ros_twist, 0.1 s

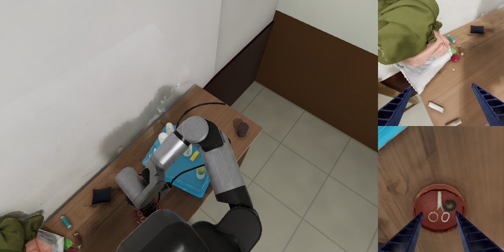R 292 -68 48, -1 -4 -100, -98 18 0, 59. L 245 402 204, 73 -35 -59, -43 -90 0, 103. Camera 25 -61 1063, 37 -34 -87, -70 -71 -2

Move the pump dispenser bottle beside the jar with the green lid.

right_twist: {linear: {x: 0.049, y: -0.093, z: 0.075}, angular: {x: -0.08, y: -0.07, z: -0.29}}
right_gripper: {position: 0.060}
left_twist: {linear: {x: 0.000, y: 0.000, z: 0.000}, angular: {x: 0.00, y: 0.00, z: 0.00}}
left_gripper: {position: 0.103}
